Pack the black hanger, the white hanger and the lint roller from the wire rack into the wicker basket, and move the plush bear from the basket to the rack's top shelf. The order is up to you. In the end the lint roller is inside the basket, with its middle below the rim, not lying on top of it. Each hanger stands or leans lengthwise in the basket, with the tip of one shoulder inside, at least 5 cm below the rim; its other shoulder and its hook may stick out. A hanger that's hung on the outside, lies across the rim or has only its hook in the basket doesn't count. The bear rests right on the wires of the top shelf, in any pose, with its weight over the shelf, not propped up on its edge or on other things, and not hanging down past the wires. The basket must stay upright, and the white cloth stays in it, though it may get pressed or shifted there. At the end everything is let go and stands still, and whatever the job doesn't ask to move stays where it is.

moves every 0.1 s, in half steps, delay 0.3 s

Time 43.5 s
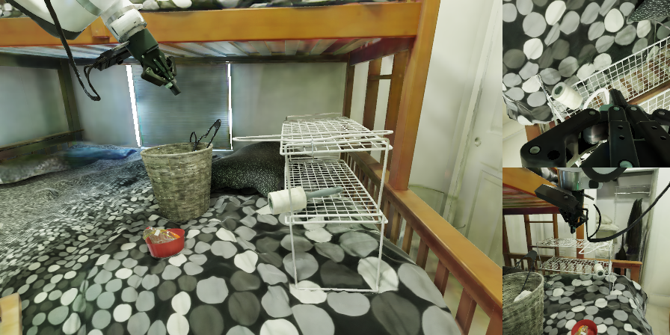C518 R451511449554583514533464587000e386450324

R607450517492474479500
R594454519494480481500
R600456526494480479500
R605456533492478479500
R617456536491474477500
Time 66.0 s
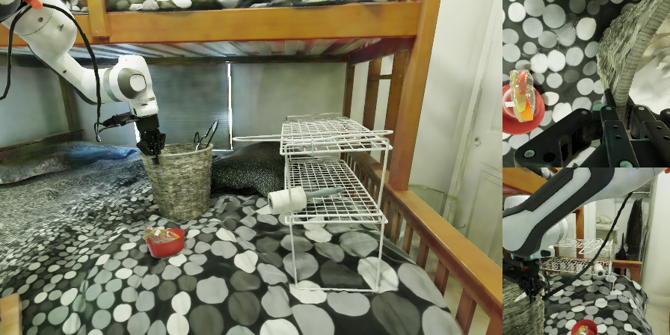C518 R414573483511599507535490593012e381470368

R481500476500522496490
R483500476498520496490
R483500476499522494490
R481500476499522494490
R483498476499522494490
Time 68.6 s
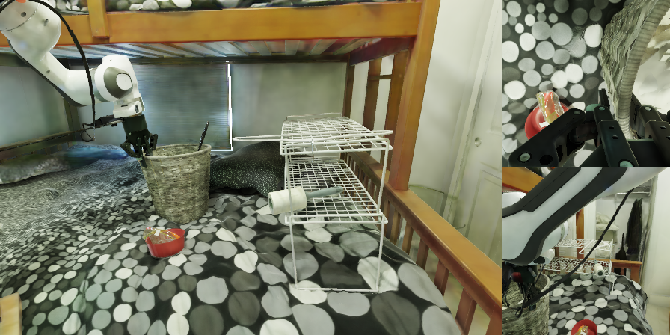C518 R408573479515599504557488581030e377467365

R479414508502504504500
R481410510503510508500
R489436521507522513508
R496464532508532519508
R497488540509538523511
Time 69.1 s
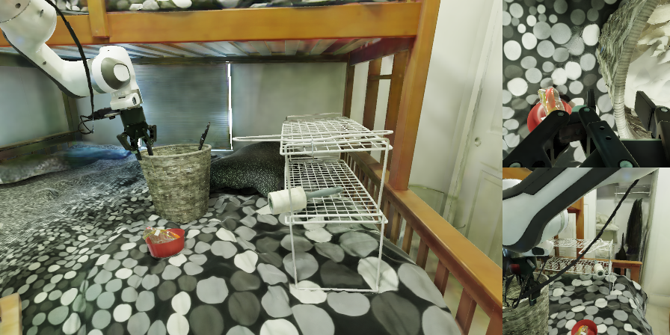C518 R407565479515599505558487580044e377465363

R500498548511542525506
R504502555511544525510
R503504561513544526506
R502506567515544526509
R504510571515544526505
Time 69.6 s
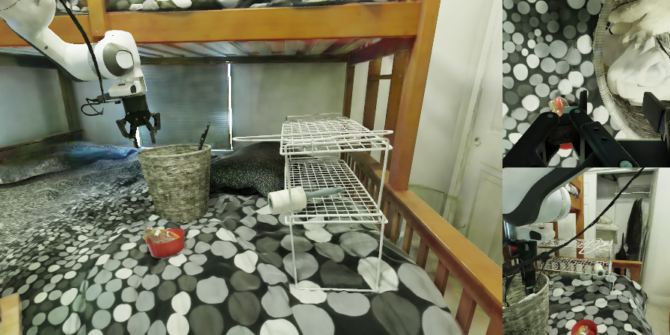C518 R409556481506599510578489562060e379464361

R505516577517544526508
R508522582517544524500
R510532586519546524507
R509540590519546524500
R509544592519546524507
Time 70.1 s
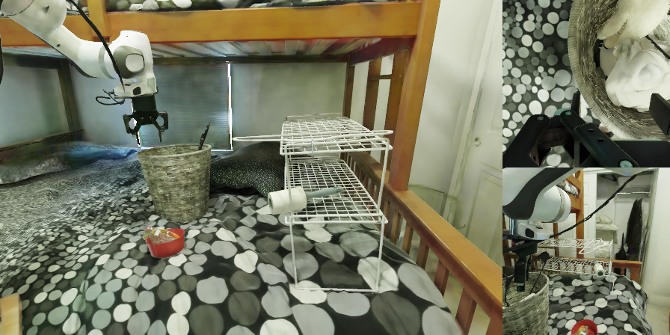C518 R410556488495598517594498535073e381466364

R509546594517546524500
R505536579514530518500
R505532577514528516500
R503530575514528516500
R501528573514528516500
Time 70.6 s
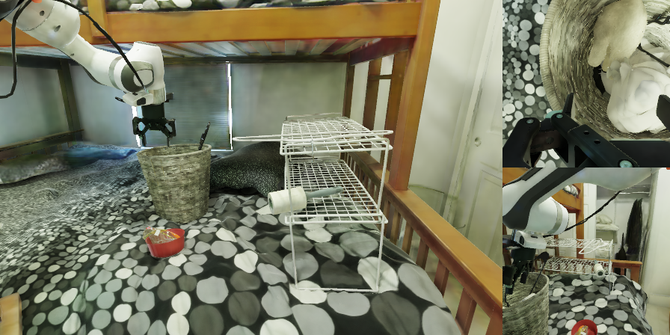C518 R413563497490596528599509506081e382471369

R501524561512518514500
R499522558513516512507
R499518556513514512507e494538536
R500518554511514511505e490538535
R502518553511514509500
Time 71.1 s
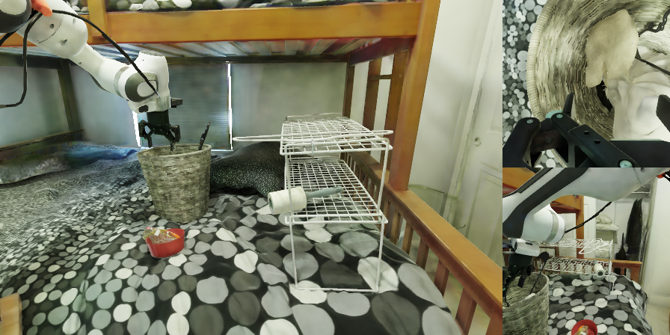C518 R414566503489594533599515492083e383474373

R500520552509512507500
R500522552509512507500
R500520550509510505500
R499516546510508503500e489536529
R499512540508504503500e487532527
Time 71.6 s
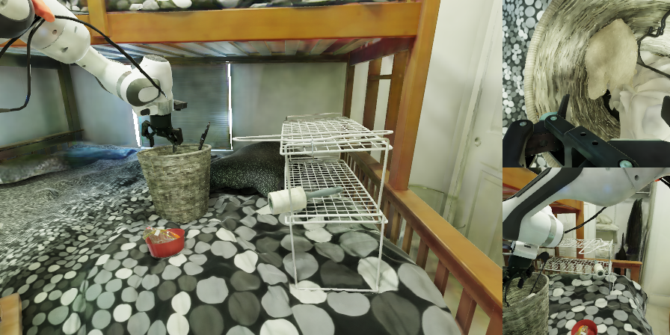C518 R415568506486592537596521483088e382477375

R497510538506502501500
R494508536506498501500
R494510534506498501500
R497510528
R500508518
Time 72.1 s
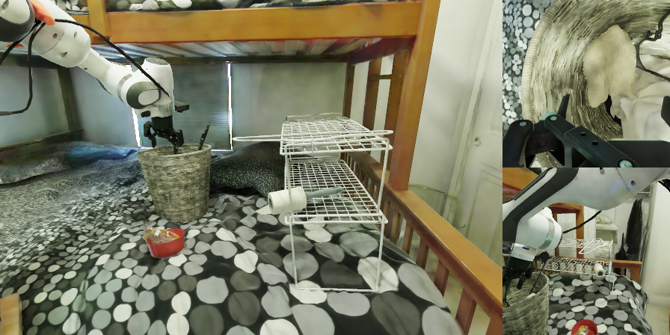C518 R415569508487591540595523479088e380479377

R503502512
R502498504
R500494500
R500494498
R498496496
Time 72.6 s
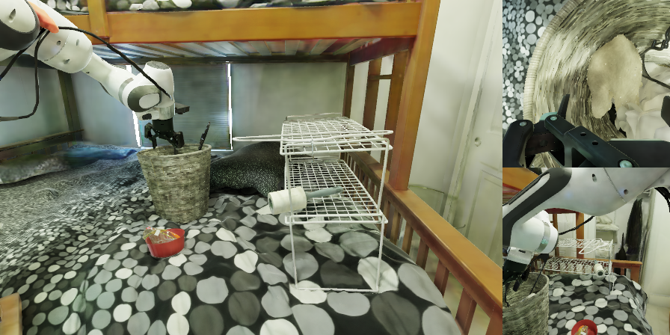C518 R415571512486590541595523480088e380482379

R498498496
R499500494
R499500494
R499500494
R499500494
R499500494
R499500494
R499500494
R498498496
R498498496
R498496496
R498496498
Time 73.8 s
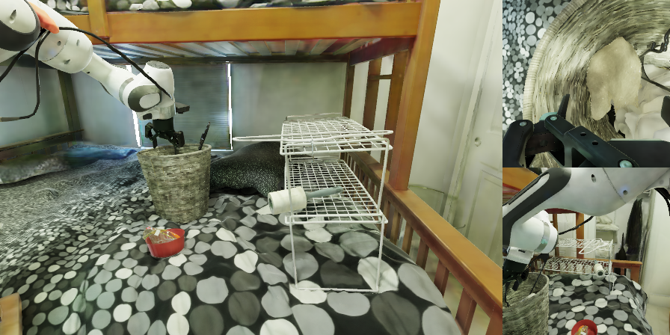C518 R415571512486590541595523481088e380482379

R496498498
hold
hold
hold
hold
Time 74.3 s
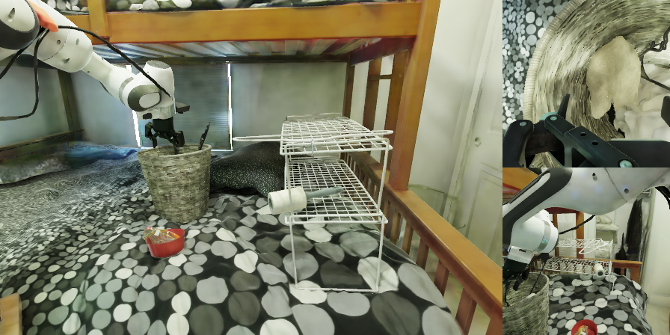C518 R415570512486590541595523481088e380481379

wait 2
R498530504496496500500
R496560503492494497500
R497566506492494497500
R499584510488492497500
R502594514488490497500
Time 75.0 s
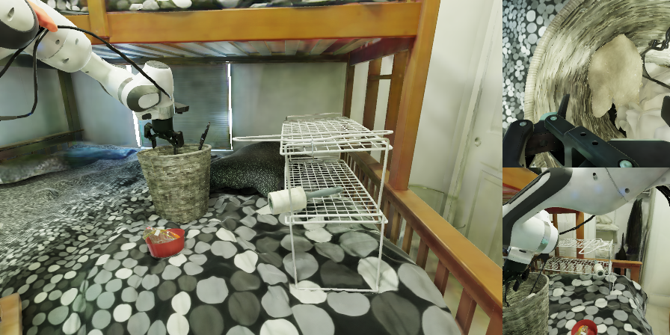C518 R414572511486590541596523482088e380482379

R504580519490492497500
R507578523490492497500e497574544
R509570523490492497500e497574542
R505566523490492497500
R502554518490494497500
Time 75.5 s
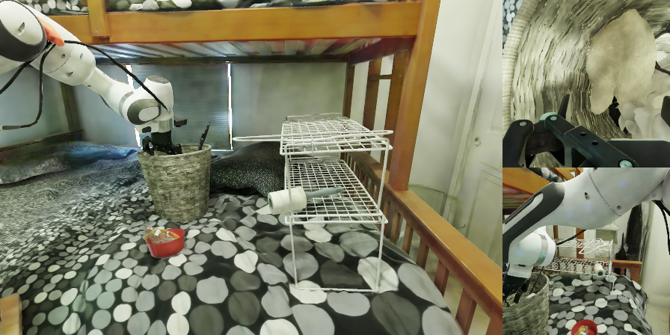C518 R412585510486593535597521485088e379487383

R500554514492496497500
R503550512492496499500
R505546511492498499500
R505538509492498499500
R505536509492498499500
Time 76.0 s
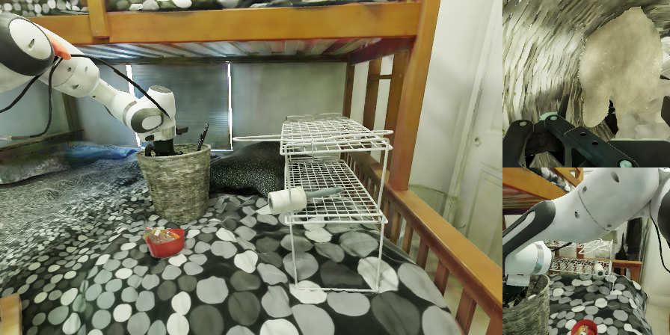C518 R412593512486593533597519487088e379494386

R505536507492500501500e494546519
R505538507492500501500e491548521
R505542507492498501500
R501542506492498499500
R500540504492498499500
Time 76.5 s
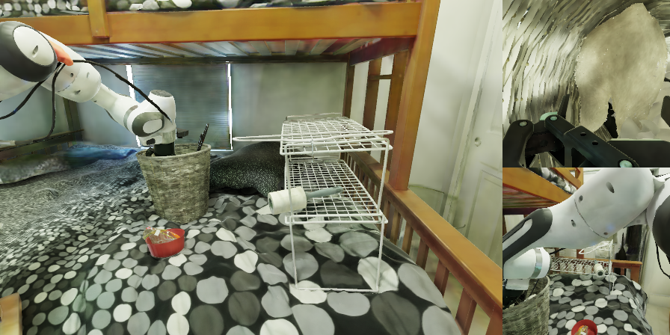C518 R413596513486594532597519486088e379496388

R496534503492498499500
R494530503492498501500
R494528501494498501500
R494528501494498501500
R494526501494498501500
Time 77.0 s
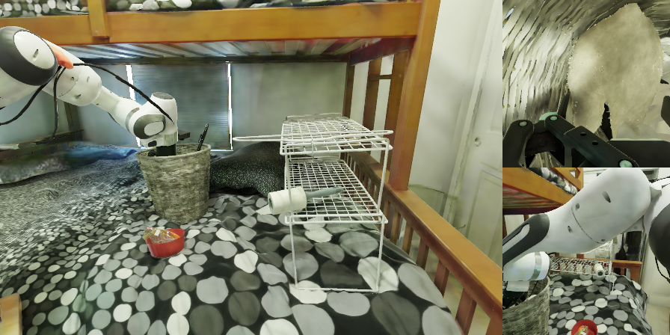C518 R414598513487594532597518486088e378499389

R494522501
R492518501
R492516501
R492516501
R492516501
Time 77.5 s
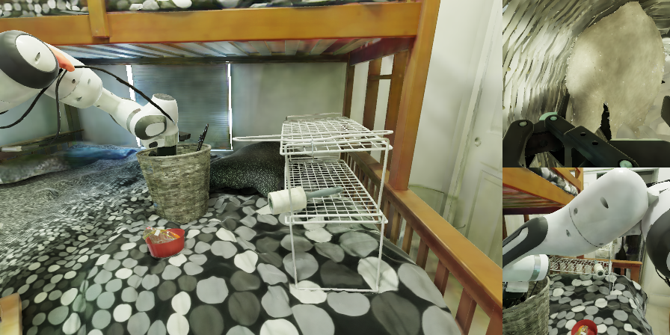C518 R414599513487594531597518486089e378500389

R492516501
R493522509
R494526517498498500500
R499528526500496498500
R506528533504496497500
R509524527
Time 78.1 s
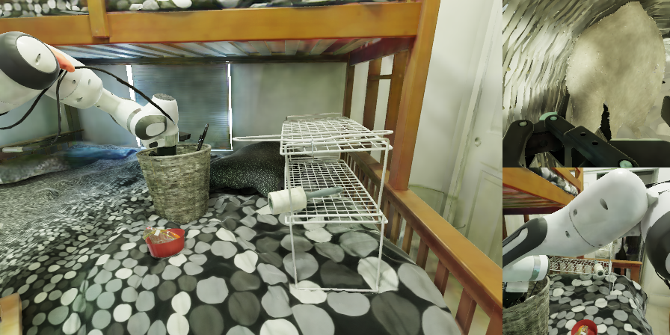C518 R414599514487594530598518487089e378502390

R516512532506498497500
R520500535509498495500
R524494537511496495500
R522492533511498495500
R524490533513498495500e505524507
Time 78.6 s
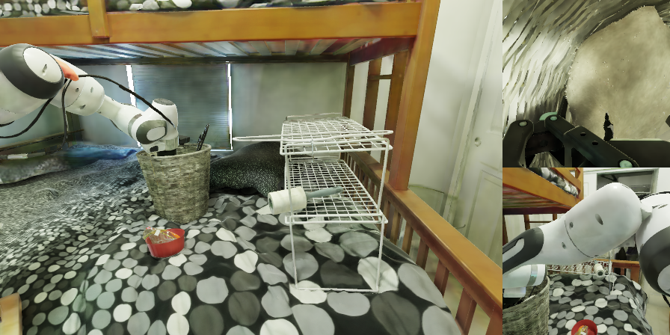C518 R414603516488594530598517489089e378506391

R522488537513498493500e503524506
R522486537513498493500
R518486534511498491500
R516488532511500493500
R517488528509500493500
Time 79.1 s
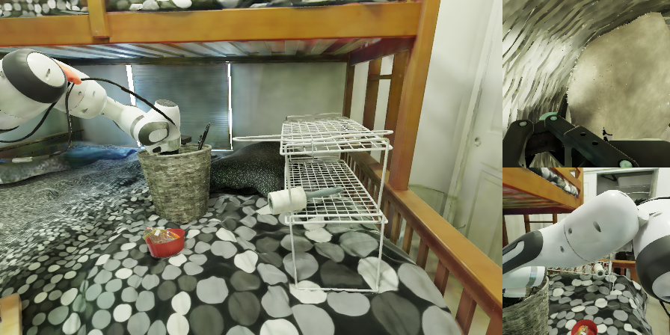C518 R416604519488593533598516491089e379509392

R515488524507500495500
R516486522507500495500
R514486522507500495500
R514486520507500495500
R514486520507500495500
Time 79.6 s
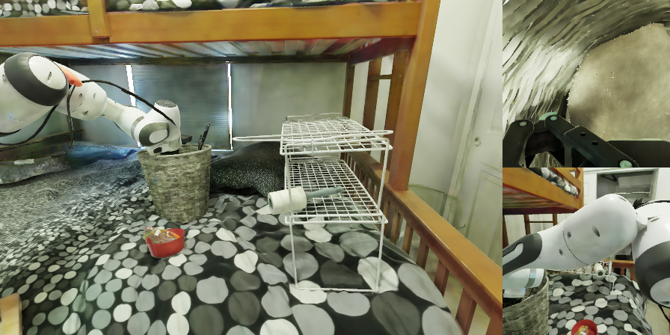C518 R416604521489593535598515491089e379510392

R510490515506500497500
R509494511
R505498507
R504500502
hold
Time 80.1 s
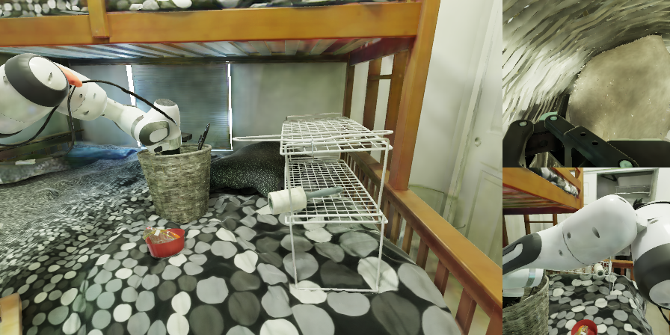C518 R417602523491592537599513492089e380511393

hold
hold
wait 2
R496500500500500500460
R496500500500500500460
R496502500498500500460
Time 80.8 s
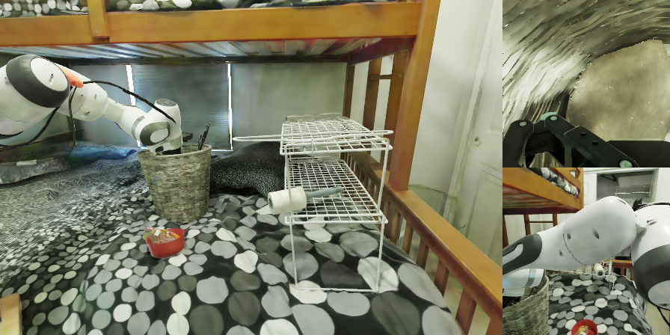C518 R418602523491592538599513492089e380511393

R496502498498500502460
R496502498498500502460
R496502498498500502460
R496502498498500502460
R496502498
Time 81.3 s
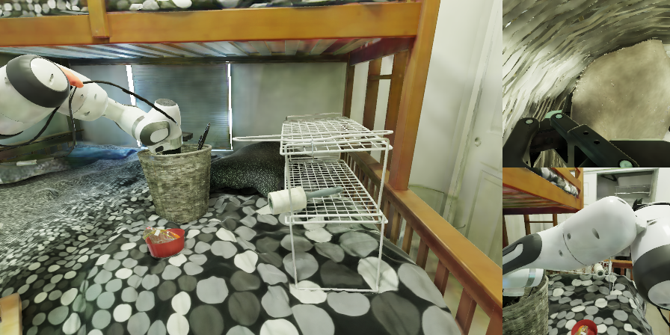C518 R418602523491592538599513492082e380511393

R496502498
R496502498
R496502498
R496502498
R496502498
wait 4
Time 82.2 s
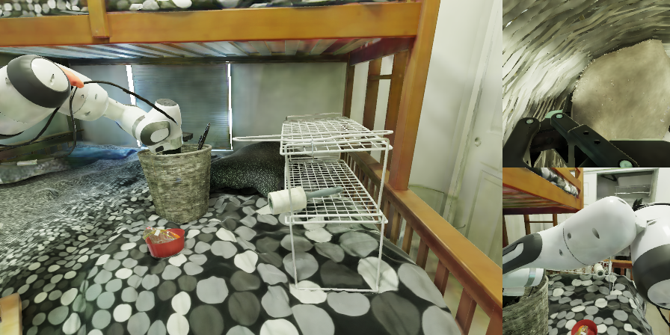C518 R418602523490592538599514492082e380511393

hold
hold
hold
R500478496
R499454494
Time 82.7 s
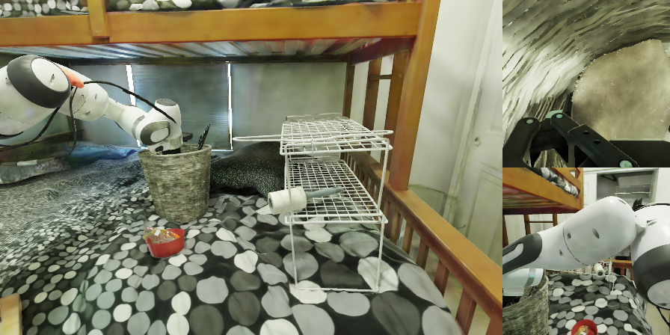C518 R418602523490592537599514492082e380511393

R497422492
R495394491
R495364489
R498348484
R503336478505494489490
R507330473508486481490
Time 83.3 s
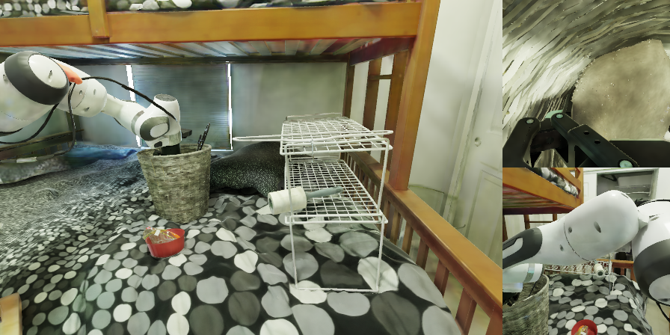C518 R416594524490592537599514492081e379507391

R501338462509478473490
R494346451508470467490
R491362439508466463490
R492374431509464461490
R494386417509462461490
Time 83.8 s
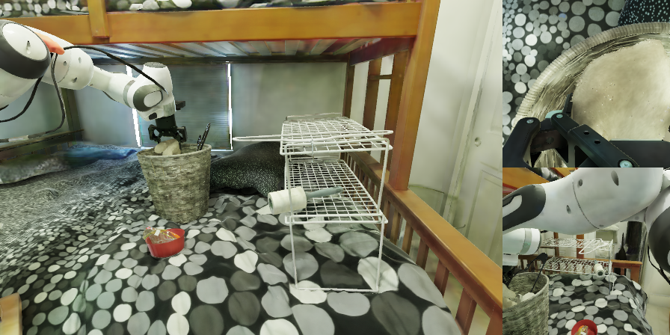C518 R416566525498591541600501502081e375494386

R493396405506462463490
R495404389504462462490
R497408375502462464490
R502414361500460466490
R504420351498458468490
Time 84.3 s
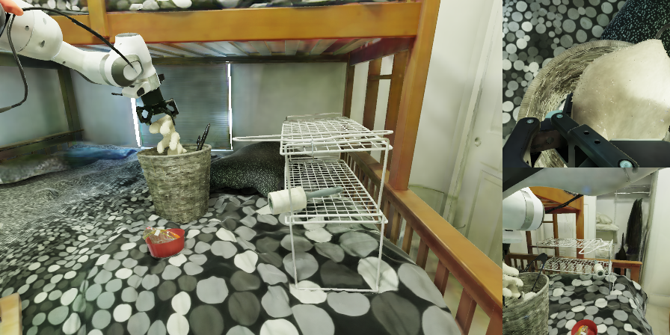C518 R414544517514588545593473524081e366478375

R502452379498468482490
R495484411498478496490
R495508441500486504490
R501514462502490504490
R503512472504492502490
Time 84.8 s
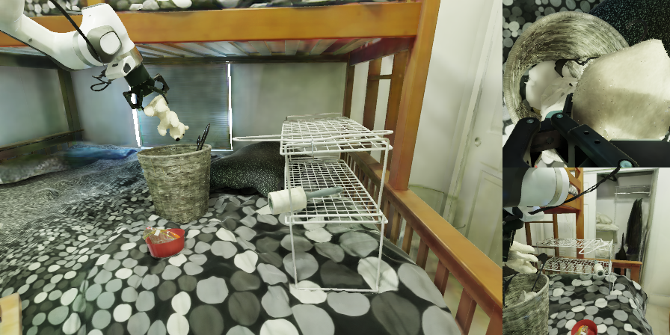C518 R414528500525585546579455540081e363464359

R503508478504492502490
R503506478502494504490
R501508478
R502506484
R501506492
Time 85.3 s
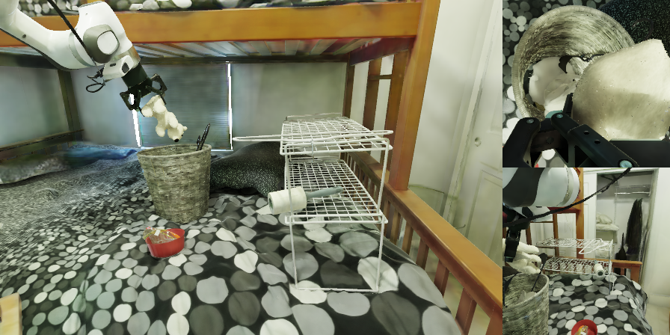C518 R414529497524585548578454543081e364461354

hold
R500502504
R499500506
R501500506
R503500506
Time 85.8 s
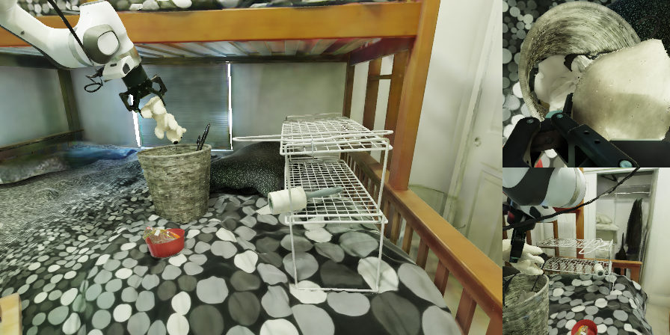C518 R414530495521585548578456544081e366459352

R503500506
R503500506
R503500504
R503500506
R503500506
R503500504
R503498504
R503498504
R504498502
hold
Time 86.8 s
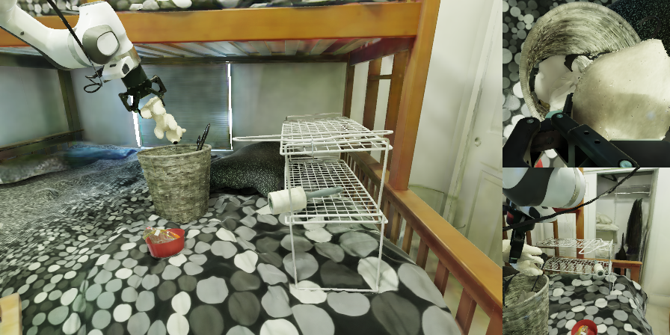C518 R414530495521585548578456544081e366459352

hold
hold
hold
hold
R508466467493490489490
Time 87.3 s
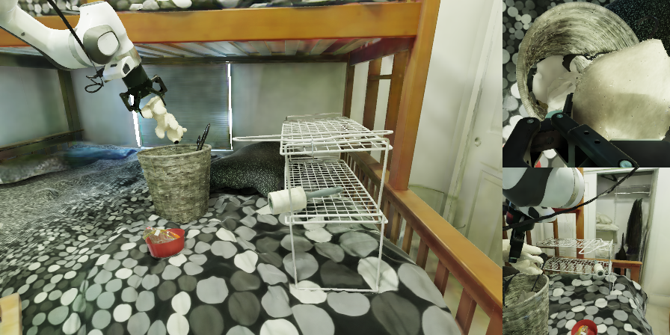C518 R415530495522585548578455544081e366459351

R518430436484480480490
R535402409477470471490
R541390392473466475490
R563402391471462476490
R581418395468460478490
R585446415470460482490
R578464433474464485490
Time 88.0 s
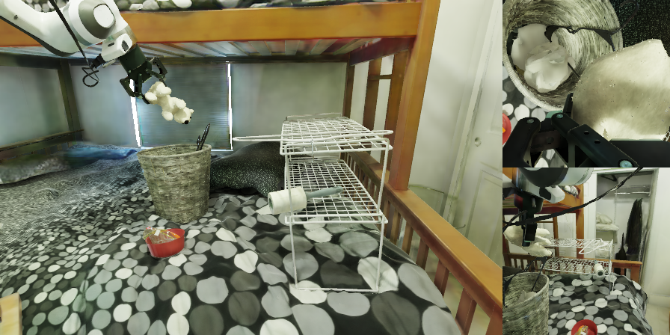C518 R424512485535584542561446558081e372455343

R573474448476466483490
R551486462480474485490
R556490468480474483490
R566492470480474482490
R582490468479472477490
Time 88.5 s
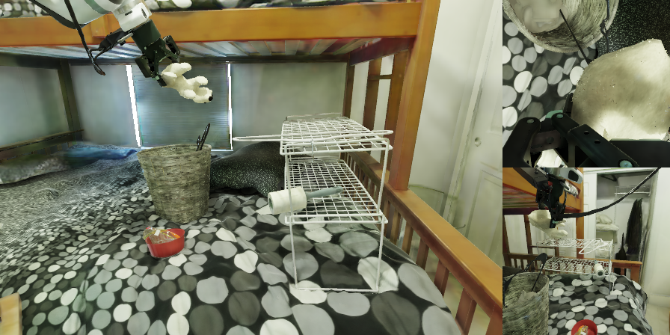C518 R441502474537585538543448574081e384452334

R570494472480478482490
R571496478482478482490
R575500483480476480490
R586500484481474478490
R574502491484478480490
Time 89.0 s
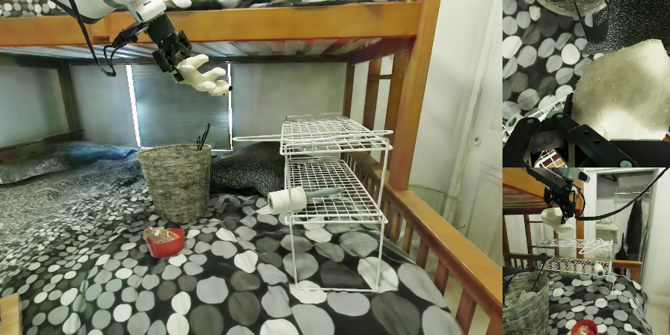C518 R454499469540584536528451583081e384452335

R578504491484478478490
R581506496483476478490
R589506495483472476490
R575506497484478480490e497514538
R577508497484478480490
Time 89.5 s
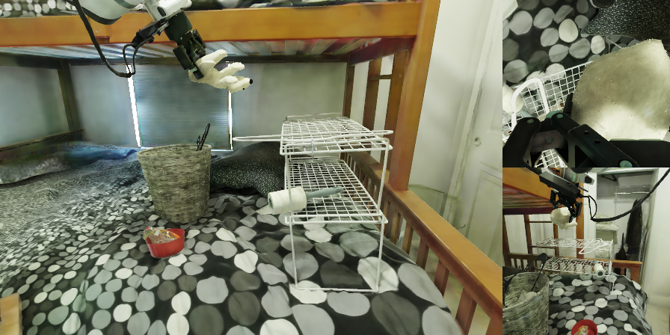C518 R469498467545583534512457589081e382453340

R581510500484474480490
R591510499484472478490
R577508499486478480490
R578510501486476480490
R580510505484474478490
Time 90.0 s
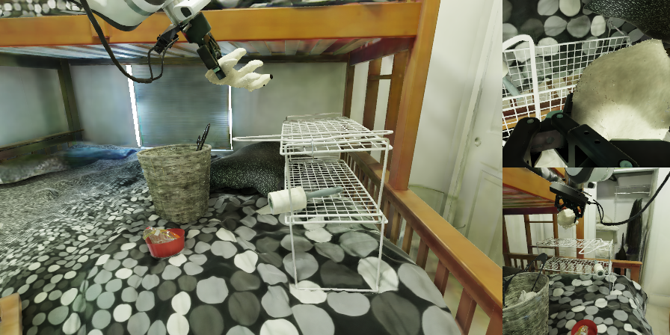C518 R484499465550580534496463593081e382456346

R590510505484472478490
R576510503486478480490
R580510505486478480490
R581510510486474478490
R591510513485472476490
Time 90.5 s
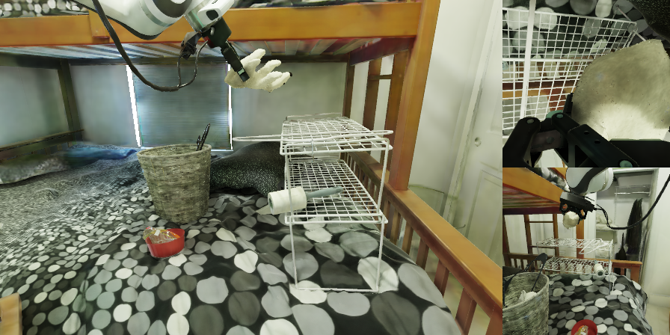C518 R499501464554577535480471594081e385459353

R577510509488476480490
R579510509488476480490
R583510514486474478490
R591510517487472476490
R577506515488478478490
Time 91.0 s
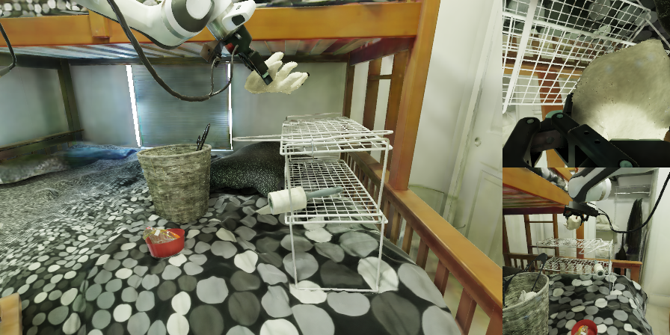C518 R514504464557573537466481592081e391464359

R580508518488478478490
R582508524489476476490
R589510527489472476490
R570504520490480481490
R574510521490480479490
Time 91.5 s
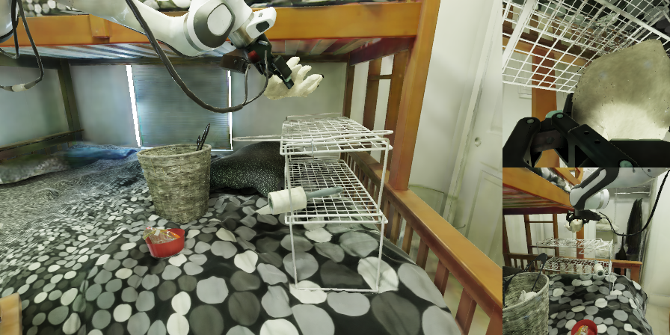C518 R528508465560570539453491588081e400470364

R575512527490478479490
R571514531492478479490
R573528531492478479490
R569536530494480479490
R557534529494484481490
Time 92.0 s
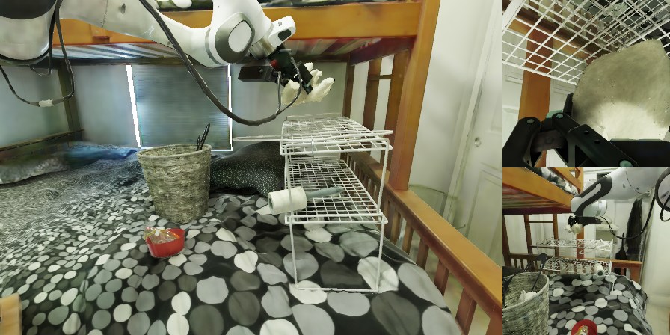C518 R542513467561566542443500582081e410478367

R539532527496488485490
R523526525497490490490
R511520524499492492490
R506512521501492492490
R504506517501492492490
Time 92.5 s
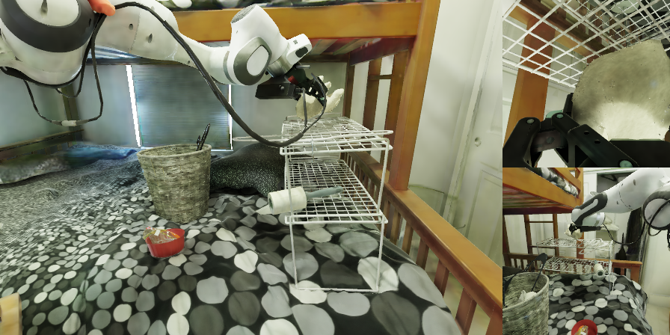C518 R551522469563564544439506579081e418487370

R505504513499494492490
R505502511499494492490
R503502510499494494490
R503504510499494494490
R503500510499494494490
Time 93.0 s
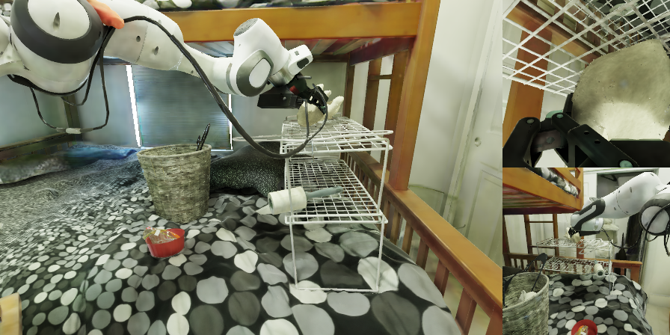C518 R552528471563564545438506578081e419490371

R503498510499494494490
R501498510499494494490
R501498510499494494490
R501498510499494494490
R501498510499494494490
R501498508498494496490
R501500506
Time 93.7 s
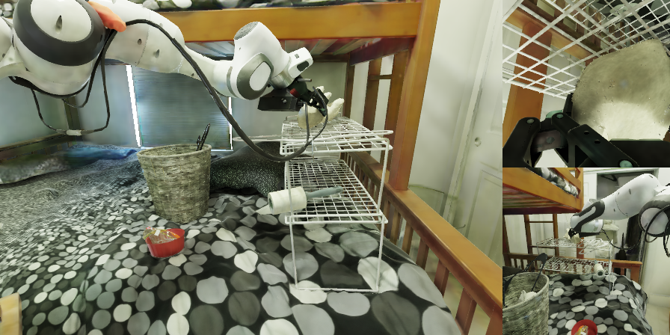C518 R552529471563563545438507578081e420491371

R502500504
hold
hold
hold
hold
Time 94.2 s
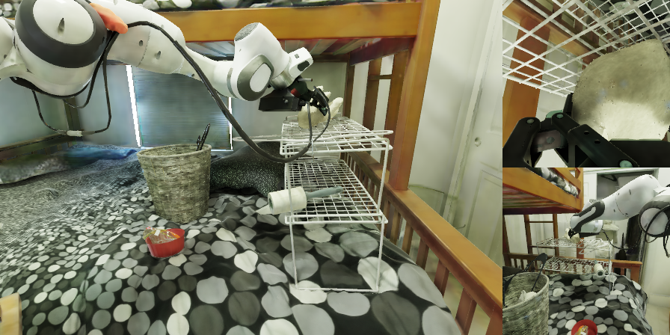C518 R553529472563562546436508576081e420492371

hold
R498500500500500500514
R498500500500500500508
R498500500500500500508
R498498498
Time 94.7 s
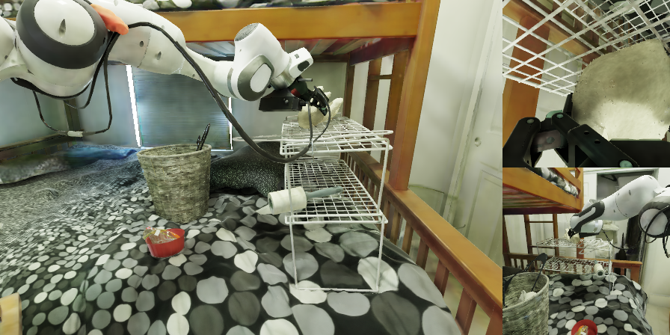C518 R553529472563562546436508576081e420492371

R498494498
R498492498
R496494498
R497494496
R497494496
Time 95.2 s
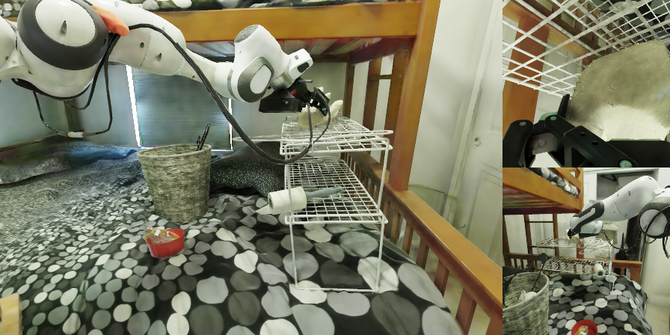C518 R553529472564562547436508576089e420492371

R497496496
R497496496
R497498496
R497500496
R497502496
R497504496
R497504496
R497504496
R496504498
